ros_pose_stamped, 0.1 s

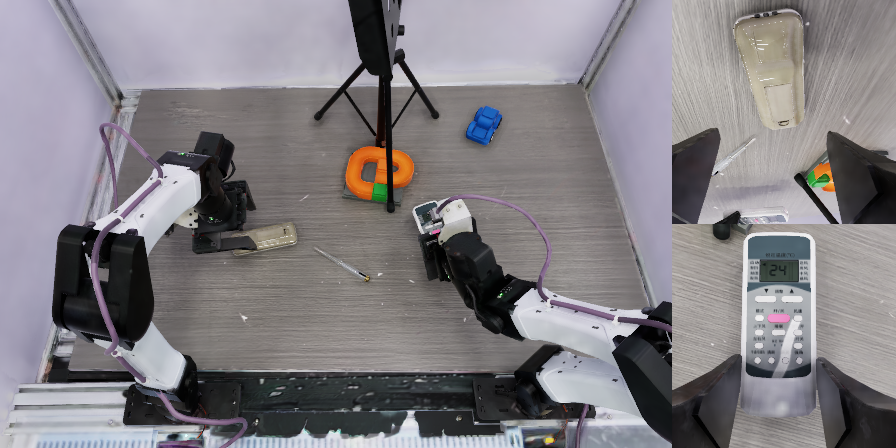R 273 -172 66, 86 17 -48, 27 -95 14, 54. L 315 203 83, 14 -4 -99, 99 9 13, 79. Camera -177 12 958, 49 2 -87, -1 -100 -3
right_pose: {position: {x: 0.2732, y: -0.1721, z: 0.0658}, orientation: {x: -0.846, y: -0.156, z: -0.510, w: 0.009}}
right_gripper: {position: 0.0541}
left_pose: {position: {x: 0.3152, y: 0.2028, z: 0.0830}, orientation: {x: 0.673, y: 0.736, z: 0.032, w: 0.063}}
left_gripper: {position: 0.0795}

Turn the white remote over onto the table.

right_pose: {position: {x: 0.2805, y: -0.1619, z: 0.0924}, orientation: {x: -0.777, y: -0.232, z: -0.585, w: -0.018}}
right_gripper: {position: 0.0346}
left_pose: {position: {x: 0.3120, y: 0.1784, z: 0.0891}, orientation: {x: 0.727, y: 0.665, z: 0.025, w: 0.173}}
left_gripper: {position: 0.0796}
